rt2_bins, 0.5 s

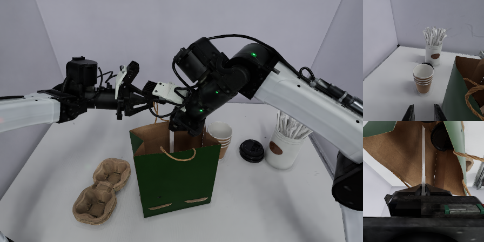R 263 28 300, 27 51 -82, -95 27 -15, 5. L 375 102 289, 23 -95 -21, -97 -24 0, 21. Camera -149 14 676, 75 -1 -66, 2 -100 3

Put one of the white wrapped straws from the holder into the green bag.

0 129 131 108 124 130 129 247 128 128 128 128 128 128 193
